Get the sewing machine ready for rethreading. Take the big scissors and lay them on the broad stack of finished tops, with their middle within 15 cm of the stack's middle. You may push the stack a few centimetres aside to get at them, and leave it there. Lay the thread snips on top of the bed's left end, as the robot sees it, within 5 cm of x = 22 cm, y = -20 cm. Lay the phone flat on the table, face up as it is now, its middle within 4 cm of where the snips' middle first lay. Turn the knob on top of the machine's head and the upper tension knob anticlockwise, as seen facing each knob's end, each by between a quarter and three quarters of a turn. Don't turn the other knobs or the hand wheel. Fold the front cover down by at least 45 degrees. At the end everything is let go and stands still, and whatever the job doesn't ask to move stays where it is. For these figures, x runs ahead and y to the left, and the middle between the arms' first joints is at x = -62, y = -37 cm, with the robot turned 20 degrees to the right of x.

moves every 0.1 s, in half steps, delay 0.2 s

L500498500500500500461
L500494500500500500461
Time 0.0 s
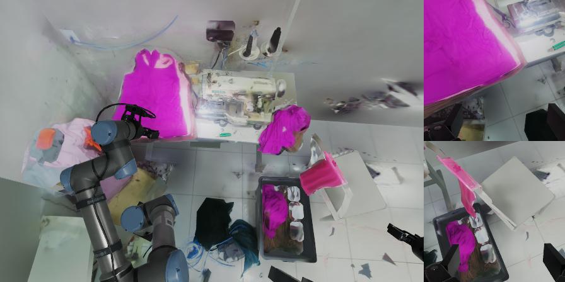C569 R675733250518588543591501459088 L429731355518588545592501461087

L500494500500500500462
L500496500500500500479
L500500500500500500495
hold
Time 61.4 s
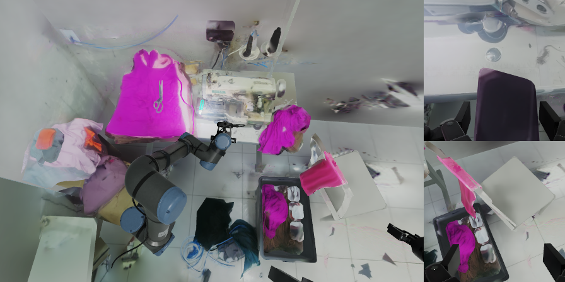C569 R675733250518588543591501459088 L516817378505591542599500487074

L501508508
L501516518
L503522526
L501522526
L501522526
L498522525
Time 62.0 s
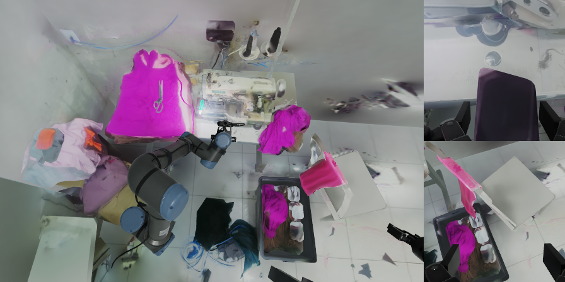C569 R675733250518588543591501459088 L516820381505591542599500487074

L501522526
L501514516
L501514518
L500516520
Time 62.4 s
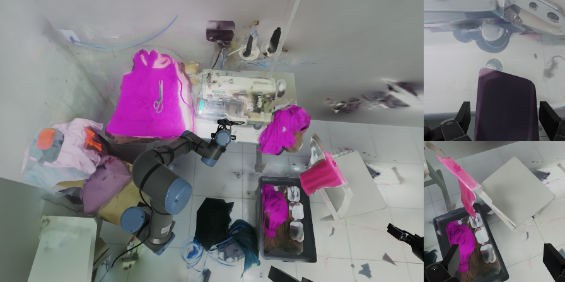C569 R675733250518588543591501459088 L517823385505591542599500487074

L499520529
L499520529
L501520528
L501522528
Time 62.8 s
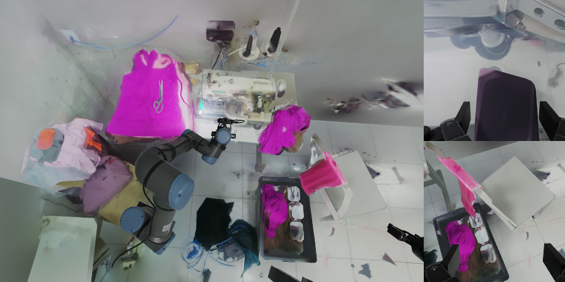C569 R675733250518588543591501459088 L517826389505591542599500487074

L501520526
L499516516
L499512508
L498510502
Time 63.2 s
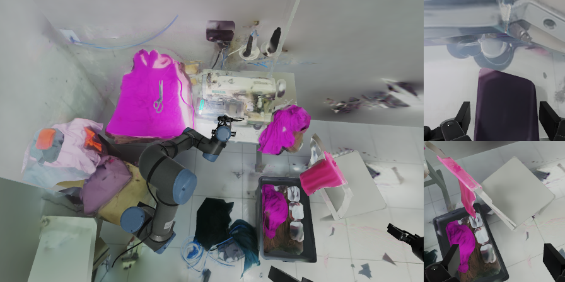C569 R675733250518588543591501459088 L517830394505591542599500487074

L498508500
L498504500500500500514
L498502500500500500514
L498502500500500500514
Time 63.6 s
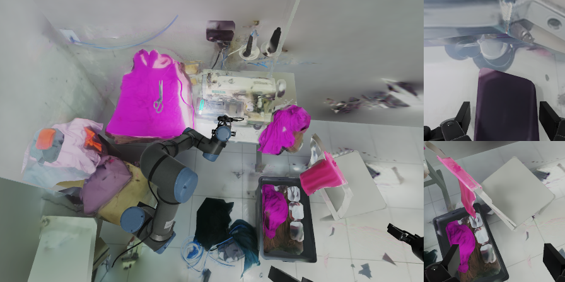C569 R675733250518588543591501459088 L517831394505590542599500487073

L498502500498500500508
hold
hold
hold
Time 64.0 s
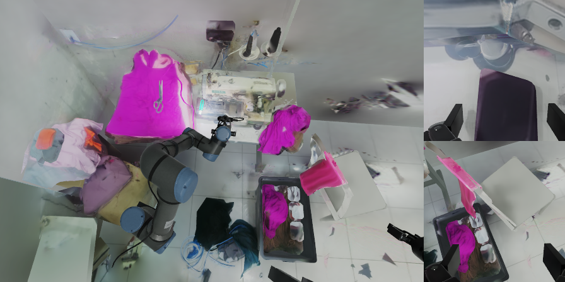C569 R675733250518588543591501459088 L517831394505591542599500487087

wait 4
L501458486
L503414471502500500500
L516390477510498498477
L527404491514496497477
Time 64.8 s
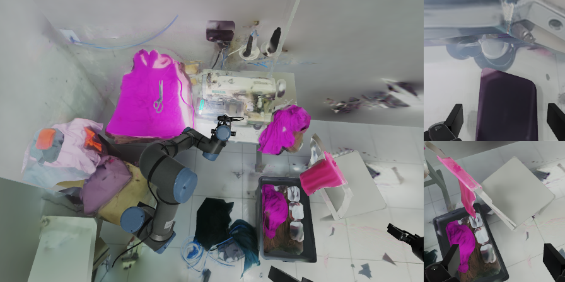C569 R675733250518588543591501459088 L517825393505591542599500487087

L536414506518494499460
L538410507518494499474
L538410509518496499460
L538412509518496497474
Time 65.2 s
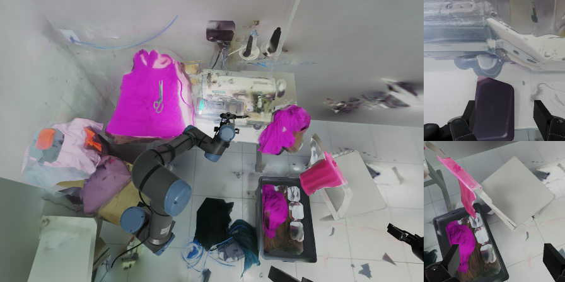C569 R675733250518588543591501459088 L521811392505587549599501489055

L538412509518496497460
L540412509518494497475
L525440505512496498480
L512472500506498499500
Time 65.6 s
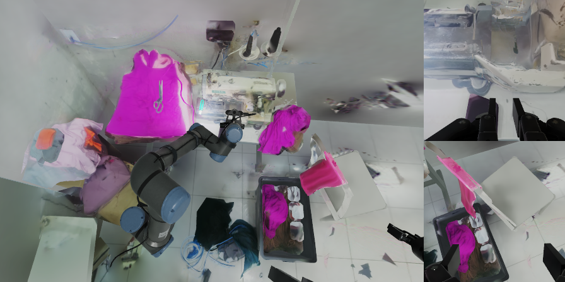C569 R675733250518588543591501459088 L528796394504581558600500492012

L502496498
L502496498
L502496498
L502498498
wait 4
L502504510
L502508522
L504514532
L504518534
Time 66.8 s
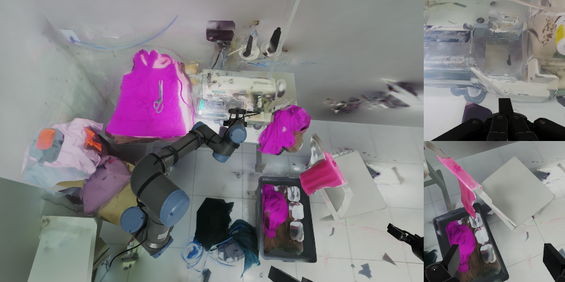C569 R675733250518588543591501459088 L531791395504579562600500494000

L504518532
L504516534
L502516534
L503514528
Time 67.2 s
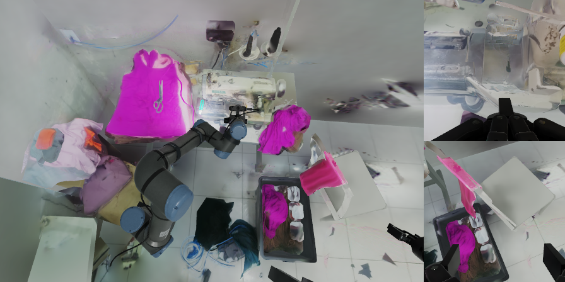C569 R675733250518588543591501459088 L531793401504579562600500494000

L503516526
L503518526
L504520532
L504520530
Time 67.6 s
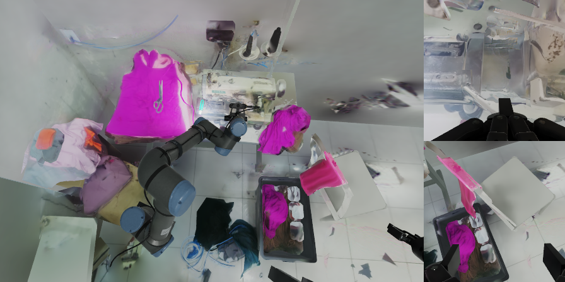C569 R675733250518588543591501459088 L532795405504579562600500494000

L504520532
L504522530
L504520532
L502516524
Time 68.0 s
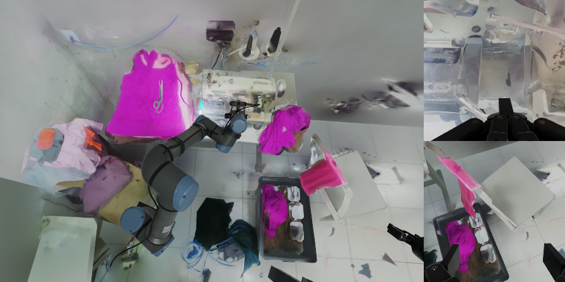C569 R675733250518588543591501459088 L533798410504579562600500494000

L501522516
L499530508
L499538506
L497534505
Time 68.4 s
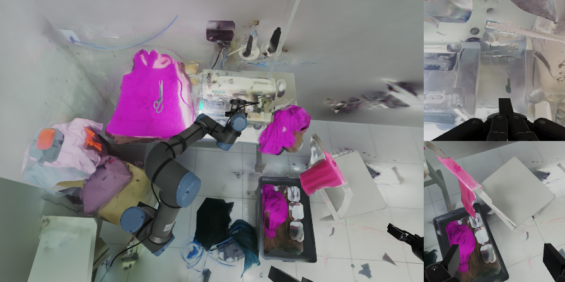C569 R675733250518588543591501459088 L534801414504579562600500494000

L497522493
L495510483
L497506472
L499500472
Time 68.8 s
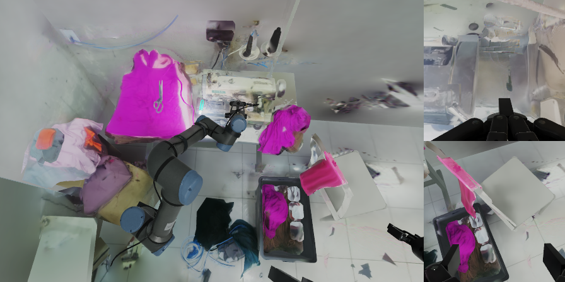C569 R675733250518588543591501459088 L533805413504579562600500494000

L498504470
L496504470
L498508470
L499508472
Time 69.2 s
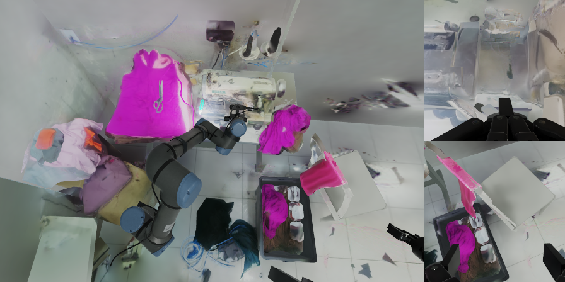C569 R675733250518588543591501459088 L533806408504579561600500494000

L499512472
L499512472
L499514474
L499516474
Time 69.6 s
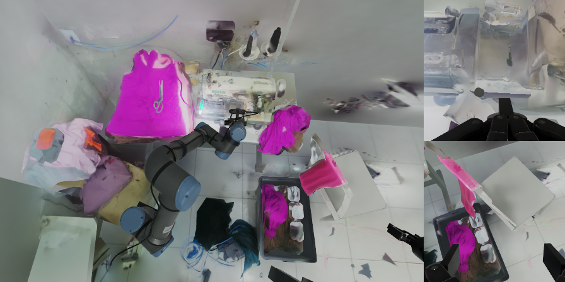C569 R675733250518588543591501459088 L533808403504579561600500494000

L498518476
L498520476
L492468477
L485416474
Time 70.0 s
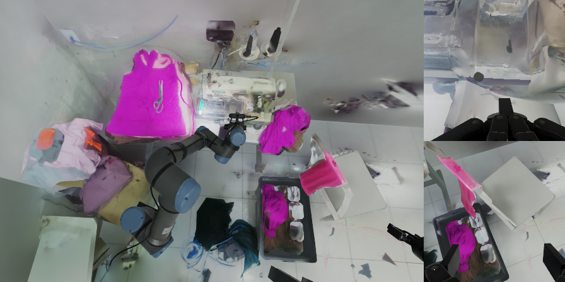C569 R675733250518588543591501459088 L532811398504579561600500494000

L468378490494492499514
L456382502488482500506
L445384520486476499511
L445384520486478499500
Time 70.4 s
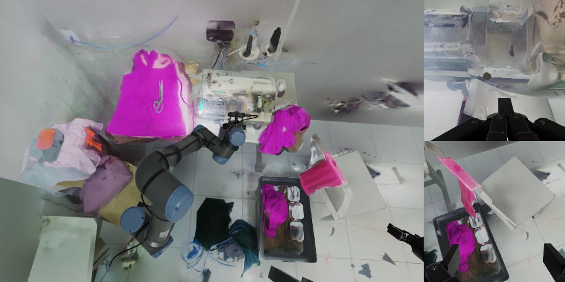C569 R675733250518588543591501459088 L529797395502580560600500496007

L441384523486478499511
L443384523486478499506
L444384527486476499511
L447386530483478497506
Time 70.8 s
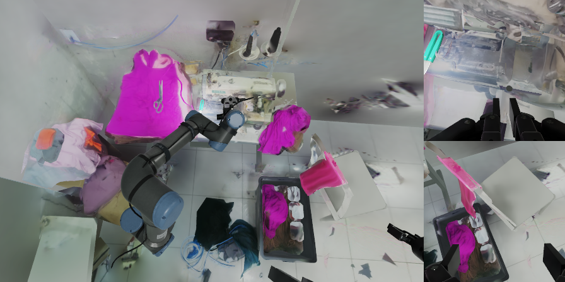C569 R675733250518588543591501459088 L519776398495585552599500510015

L450384538481476495510
L450386540478476492500
L454388545478474492508
L454394545478474492500
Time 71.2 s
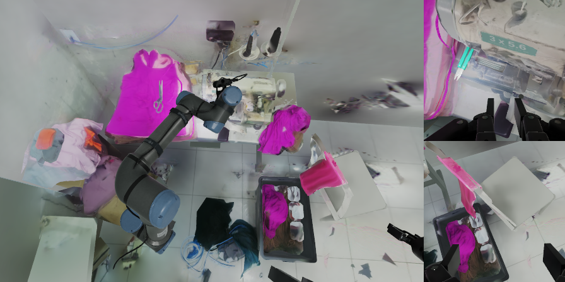C569 R675733250518588543591501459088 L509755403490591541597500525026

L454394549479474494508
L454394547478474492505
L469434532485484495505
L486476515493494497500
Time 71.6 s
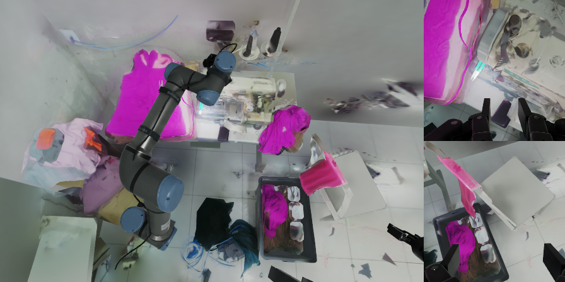C569 R675733250518588543591501459088 L501735411489596527592500540034

L498506502
L500504502
hold
hold
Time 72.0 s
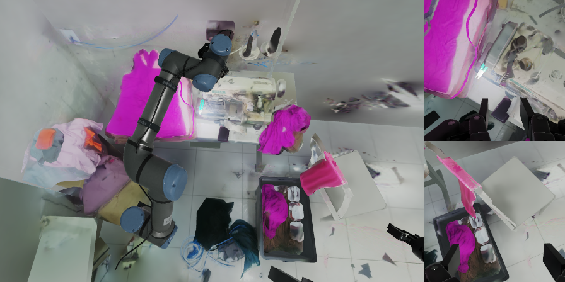C569 R675733250518588543591501459088 L499729414489597522590500544036

L499504514498500498500
L498514545492500491500
L493530585487500482500
L488542608483502477500
L483542603485502476500
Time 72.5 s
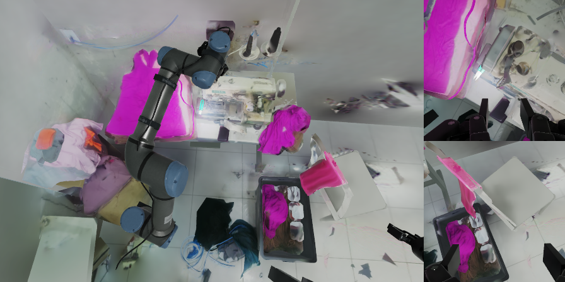C569 R675733250518588543591501459088 L499730419493598519590498544036

L485532574490502481500
L491520536494500491500
L498508511
L500504502
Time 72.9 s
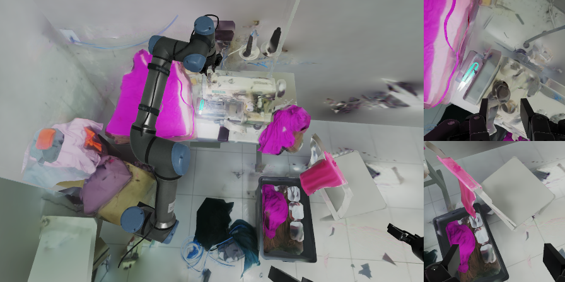C569 R675733250518588543591501459088 L496736434506599512589490544036

L500504502
L500506502
L500506500
L500504500
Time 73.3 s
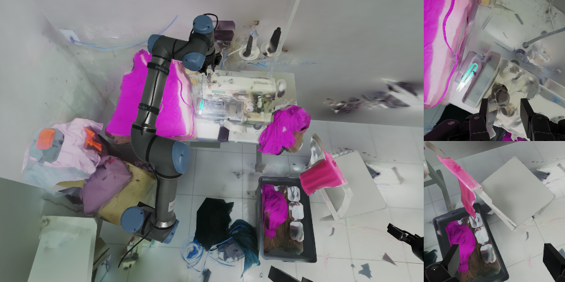C569 R675733250518588543591501459088 L496736435506599511589490544036

hold
hold
hold
hold
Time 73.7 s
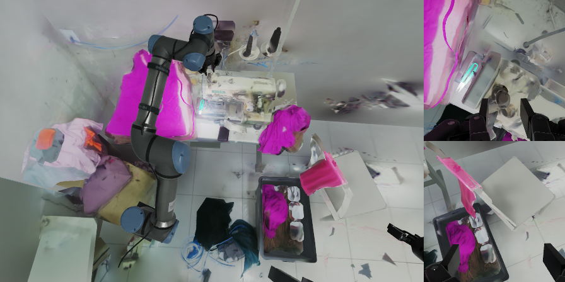C569 R675733250518588543591501459088 L496737435506599511589490544036

L500514502
L503544504496500503500
L503556506494500503500
L502536502
L502516502
L502504500
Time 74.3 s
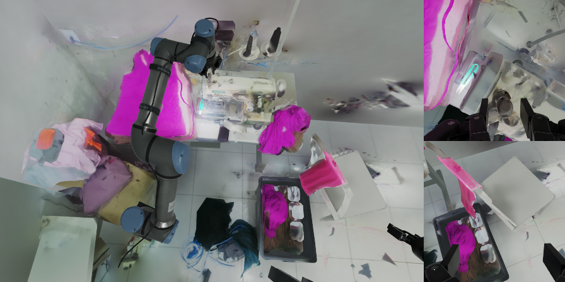C569 R675733250518588543591501459088 L496743436505599509589492544036

hold
hold
hold
hold
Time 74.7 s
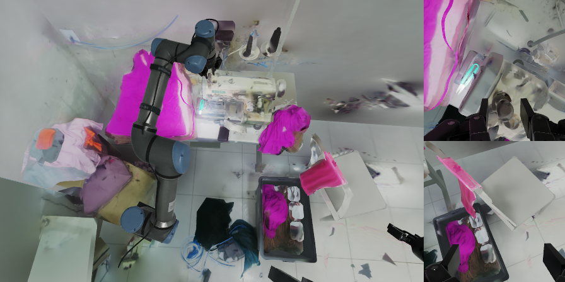C569 R675733250518588543591501459088 L496744436505600509589492544036

L500502500500500500484
L500502500500500500484
L500502500500500500485
hold
hold
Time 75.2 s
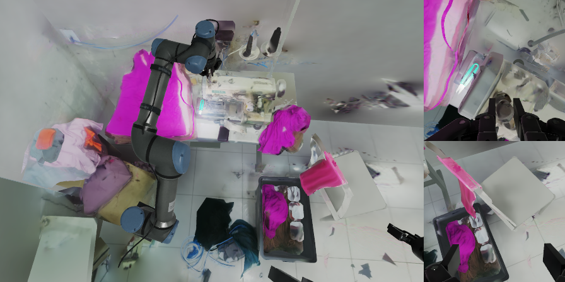C569 R675733250518588543591501459088 L496744436505600508589492544020

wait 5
L500498500498470498500
L500500500497440494500
L500500500497416493500
L500506500495418493500
L498498502497418493500
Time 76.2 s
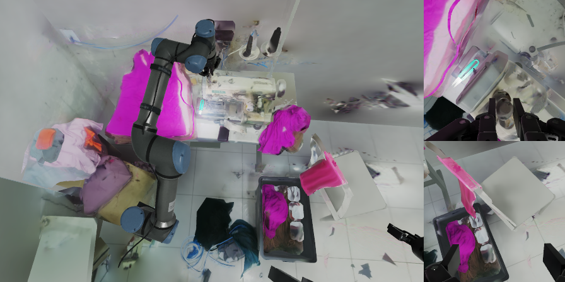C569 R675733250518588543591501459088 L496744436505600509577491563020

L498500502497418493500
L498504502497418493500
L498502502495418493500
L498502502495418493500
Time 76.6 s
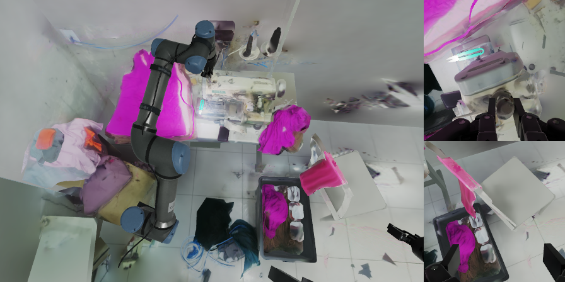C569 R675733250518588543591501459088 L496744436505600509535490593021

L498502502495416495500
L498504502497416494500
L498504502497416494500
L498504502497418493500
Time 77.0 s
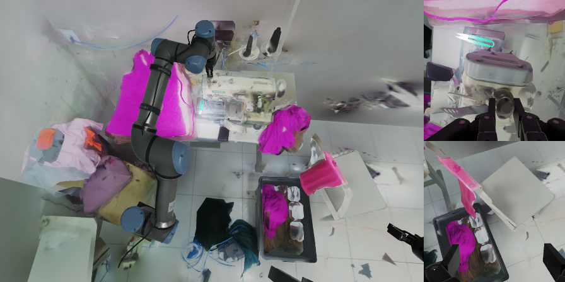C569 R675733250518588543591501459088 L496743436505600508484493598021

L498502502497418493500
L498502500497418493500
L498502500497418493500
L498500500495418493500
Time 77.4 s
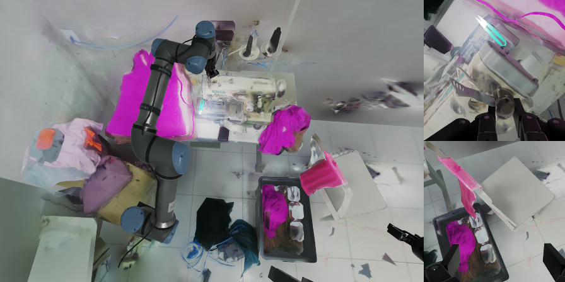C569 R675733250518588543591501459088 L496744436505600509437496577021

L500500500495418493500
L500500500495418493500
L500506502497418493500
L500504502497418493500
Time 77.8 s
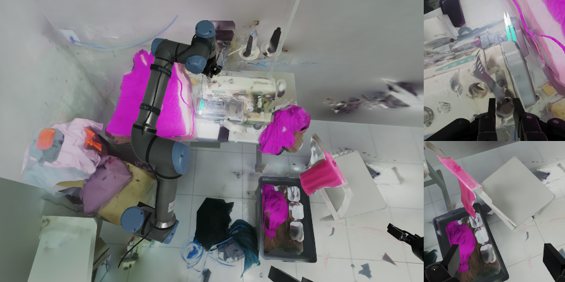C569 R675733250518588543591501459088 L496743436505600508407501535021

L500504502497416493500
L500502500495416493500
L500502500495416493500
L500504500497448496516
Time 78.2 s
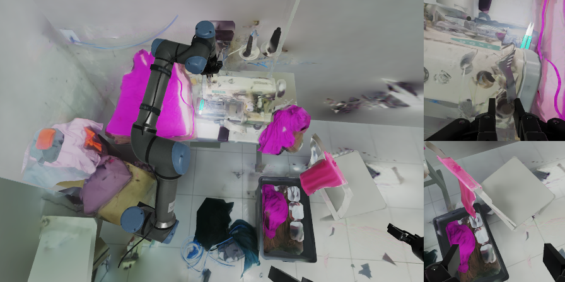C569 R675733250518588543591501459088 L496744436505599509401506484021

L500504502500478498516
L500504502500502500515
hold
hold
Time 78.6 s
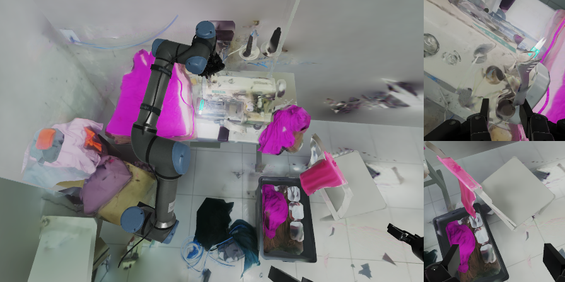C569 R675733250518588543591501459088 L496744436505600509411508456036

hold
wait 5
L499474496504500499500
L497446494509500496500
L492424487515500493500
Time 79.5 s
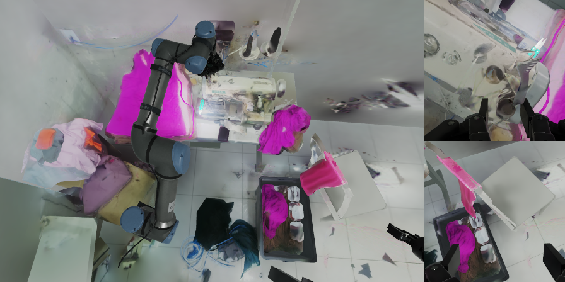C569 R675733250518588543591501459088 L496744436505600509410508456036

L487420482517500491500
L489450486511500494500
L497476493506500497500
hold
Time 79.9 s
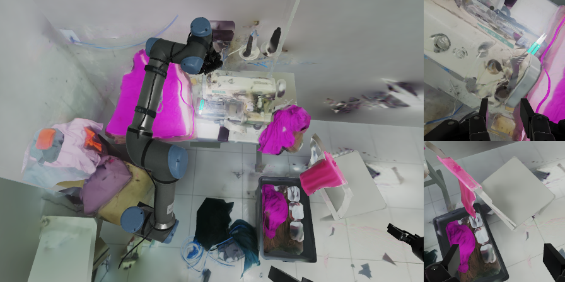C569 R675733250518588543591501459088 L495733434509598516411515457036

hold
L500494498
L500494498
L502496498
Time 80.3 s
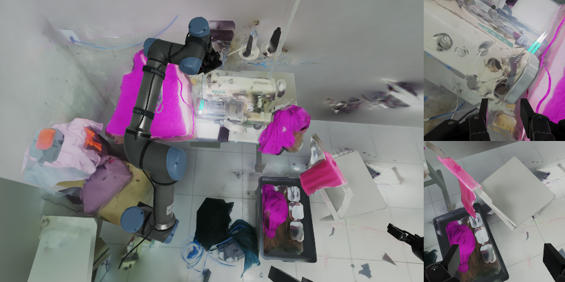C569 R675733250518588543591501459088 L495732434509598517411516457036

hold
hold
hold
hold
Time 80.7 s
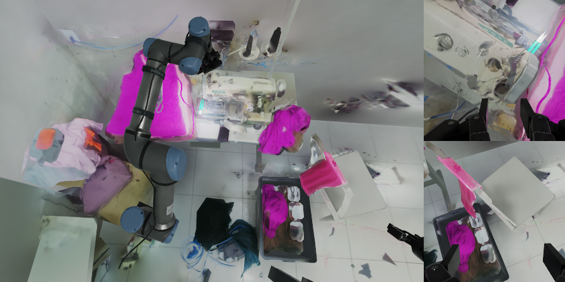C569 R675733250518588543591501459088 L495731433509598518411516457036

R500498500500500500463
R500494500500500500463
R500494500500500500464
R500496500500500500481
hold
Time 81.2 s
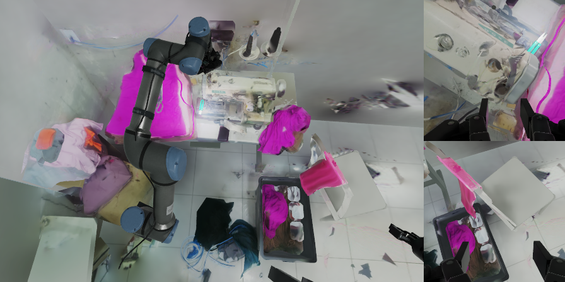C569 R675733250518588543591501459062 L495731433509598518411516457036

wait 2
R501498506
R501492526504496497500
R500482555505492493500
R498472586508486488500
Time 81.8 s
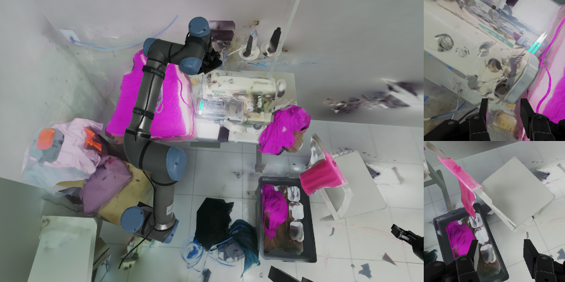C569 R675733250518588544591501459051 L495731433509598518411516457036

R495464615512482486500
R491460640515478483500
R484458664516476479500
R473456684518474476500
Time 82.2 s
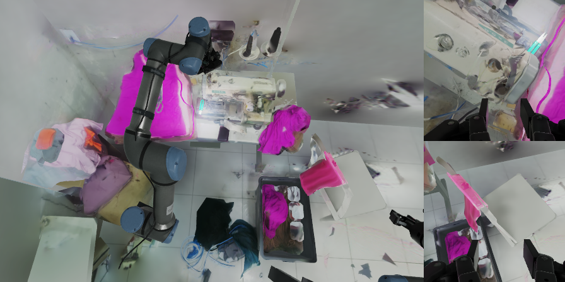C569 R675727266520584550594497467051 L495731433509598518411516457036

R460458701522472474500
R446462713523470473500
R430470723525470471500
R412478726525470471500
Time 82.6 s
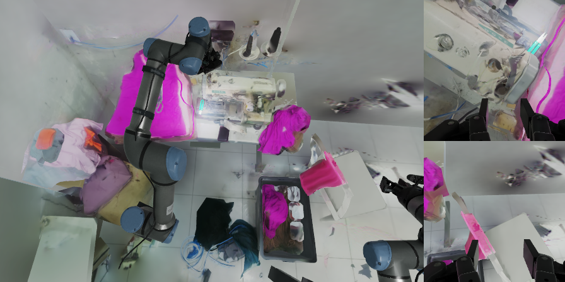C569 R670720300522574563597486482051 L495731433509598518411516457036

R395490725527472471500
R378502718529474470500
R364518708529476470500
R351532693529476470500
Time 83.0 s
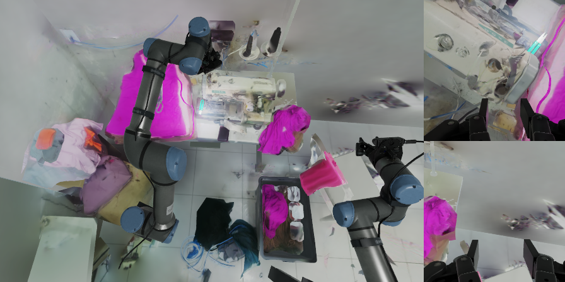C569 R654716341521558578595470496051 L495731433509598518411516457036

R343546674529478472500
R337560652529480472500
R333572631528484474500
R335582606526486477500
